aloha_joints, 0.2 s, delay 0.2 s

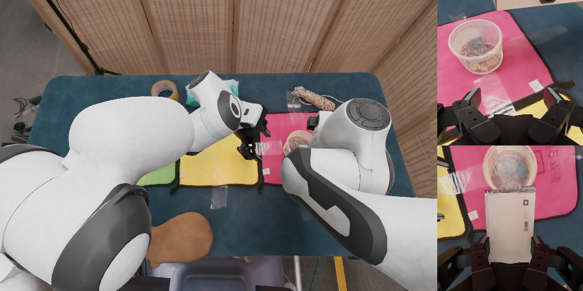R joints 12 -4 -14 -148 -4 146 -36, 445 -263 148, 3 -2 -100, -13 -99 2, 49. L joints -19 37 -9 -104 -51 133 78, 528 -147 76, -22 -62 -76, -94 34 0, 85. Camera 221 -30 829, 37 4 -93, 7 -100 -1
[-0.325, 0.650, -0.165, -1.818, -0.897, 2.321, 1.359, 1.00, 0.218, -0.076, -0.248, -2.592, -0.070, 2.547, -0.625, 0.58]

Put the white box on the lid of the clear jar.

[-0.265, 0.488, -0.138, -2.015, -0.792, 2.222, 1.503, 1.00, 0.214, 0.100, -0.253, -2.382, 0.043, 2.475, -0.768, 0.12]
